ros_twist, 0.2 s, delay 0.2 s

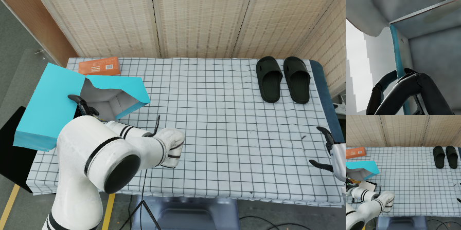R 325 -423 227, 56 51 -66, 76 0 65, 105, tips -30 65 141, -36 157 141, -34 81 86, -46 80 70, -60 81 56. L 393 316 441, 43 47 77, -12 88 -46, 5, tips 24 96 106, 52 105 132, 45 79 82, 56 80 65, 68 77 50. Camera 144 0 879, 40 7 -91, 3 -100 -6

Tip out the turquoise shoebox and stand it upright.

right_twist: {linear: {x: 0.000, y: 0.000, z: 0.000}, angular: {x: 0.00, y: 0.00, z: 0.00}}
right_gripper: {position: 0.105}
right_thumb: {thumb_x: 0.000, thumb_y: 0.000, thumb_z: 0.000}
right_index: {index_x: 0.000, index_y: 0.000, index_z: 0.000}
right_middle: {middle_x: 0.000, middle_y: 0.000, middle_z: 0.000}
right_ring: {ring_x: 0.000, ring_y: 0.000, ring_z: 0.000}
right_little: {little_x: 0.000, little_y: 0.000, little_z: 0.000}
left_twist: {linear: {x: 0.000, y: 0.001, z: 0.013}, angular: {x: -0.19, y: 0.00, z: 0.00}}
left_gripper: {position: 0.000}
left_thumb: {thumb_x: 0.000, thumb_y: 0.000, thumb_z: 0.000}
left_index: {index_x: 0.000, index_y: 0.000, index_z: 0.000}
left_middle: {middle_x: 0.000, middle_y: 0.000, middle_z: 0.000}
left_ring: {ring_x: 0.000, ring_y: 0.000, ring_z: 0.000}
left_little: {little_x: 0.000, little_y: 0.000, little_z: 0.000}
